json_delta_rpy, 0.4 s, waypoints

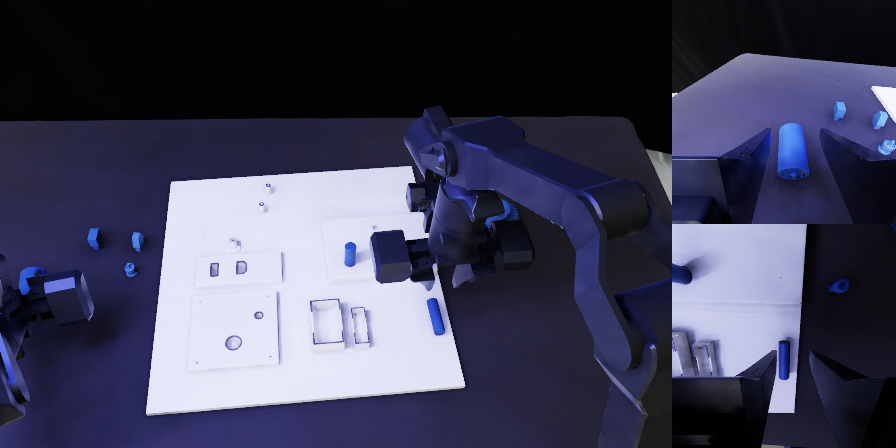R 339 -144 58, 7 0 -100, 10 -99 1, 31. L 343 394 63, 89 22 -40, 24 -97 0, 45. Camera -120 -2 713, 65 -1 -76, -1 -100 0

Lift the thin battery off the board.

{"right": {"position": {"x": -9.6, "y": 6.9, "z": -10.7}, "rotation": {"roll": -0.4, "pitch": 4.1, "yaw": -0.5}}, "left": {"position": {"x": 0.1, "y": 0.1, "z": 0.0}, "rotation": {"roll": 0.0, "pitch": 0.0, "yaw": 0.1}, "grip": 0.53}}
